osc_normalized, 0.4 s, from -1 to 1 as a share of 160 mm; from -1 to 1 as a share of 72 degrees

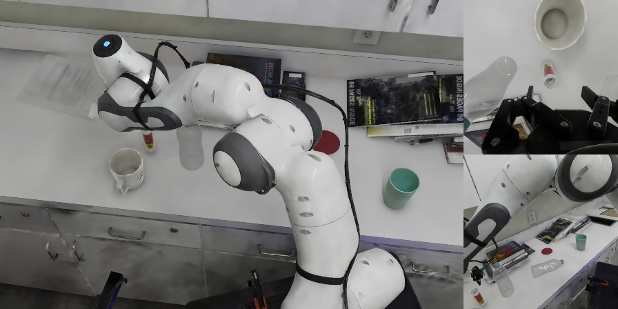R 671 292 150, 13 -10 -99, 60 80 0, 88. Camera -272 295 1300, 55 -15 -82, -27 -96 0

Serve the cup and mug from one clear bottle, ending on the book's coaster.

[-0.334, -0.022, -0.067, -0.157, -0.166, -0.009, -1.00]
